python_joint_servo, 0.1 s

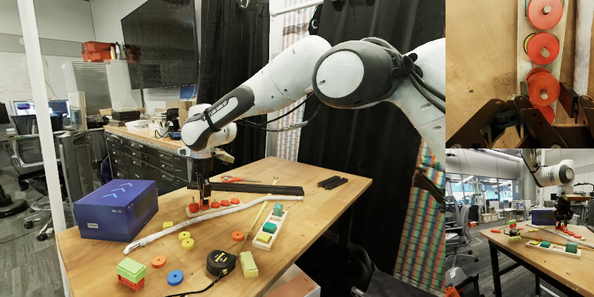R joints -1 35 4 -86 -1 121 -62, 707 27 48, 0 0 -100, -90 43 0, 36. Camera 115 474 432, 71 -66 -25, -68 -73 -3
arm.servo_j([-0.019, 0.616, 0.067, -1.501, -0.016, 2.109, -1.082])
arm.gripper.move(0.036)

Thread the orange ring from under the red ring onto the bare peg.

arm.servo_j([-0.020, 0.619, 0.068, -1.529, -0.016, 2.151, -1.087])
arm.gripper.move(0.000)
